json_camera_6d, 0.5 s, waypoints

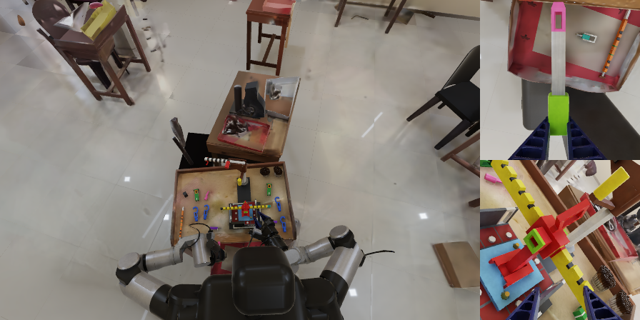R 89 293 1182, -47 -55 69, 49 -81 -32, 40. L -109 510 1151, 19 48 86, 97 -22 -9, 17. Camera 1338, -2 -50 -87
{"right": {"position": [0.089, 0.293, 1.182], "rotation": [-0.736, -0.186, -0.651, 0.488, -0.812, -0.319], "gripper": 0.040}, "left": {"position": [-0.109, 0.510, 1.151], "rotation": [-0.143, -0.850, 0.508, 0.971, -0.219, -0.094], "gripper": 0.017}}

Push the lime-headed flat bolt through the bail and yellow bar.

{"right": {"position": [0.105, 0.304, 1.190], "rotation": [-0.695, 0.314, -0.647, 0.230, -0.756, -0.613], "gripper": 0.040}, "left": {"position": [0.006, 0.403, 1.135], "rotation": [-0.079, -0.953, 0.292, 0.995, -0.094, -0.036], "gripper": 0.000}}
